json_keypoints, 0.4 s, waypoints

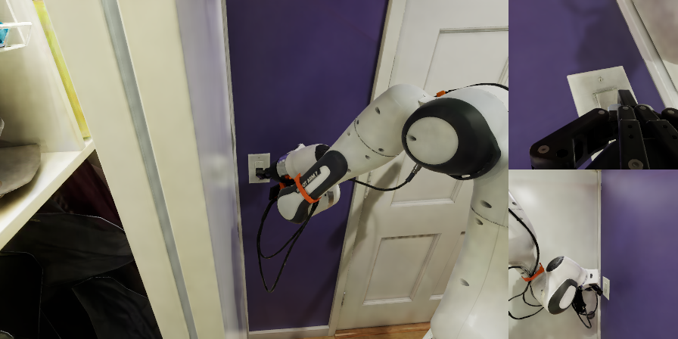R 680 -58 62, 81 -7 -58, 30 90 31, 0. Camera 26 499 603, 67 -54 -51, -64 -77 -3
{"arm": {"points": [582.1, -49.9, 131.2, 676.8, -67.4, 58.9, 682.8, -49.4, 65.1]}}

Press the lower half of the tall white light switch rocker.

{"arm": {"points": [593.4, -51.1, 121.7, 688.3, -69.0, 49.7, 694.3, -50.6, 56.0]}}
